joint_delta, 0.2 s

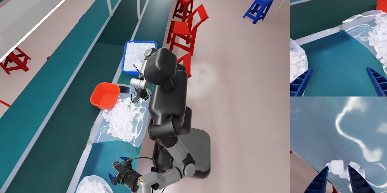R joints -48 -60 72 -129 123 -89 111, 192 -217 27, -8 -13 -99, 87 -50 0, 37. L joints 31 23 55 -124 -87 -78 -35, 241 409 187, 75 -32 -57, -39 -92 1, 102. Camera 31 498 1203, 11 -53 -84, -98 -20 0

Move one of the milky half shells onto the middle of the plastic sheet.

R460495557510494541517499
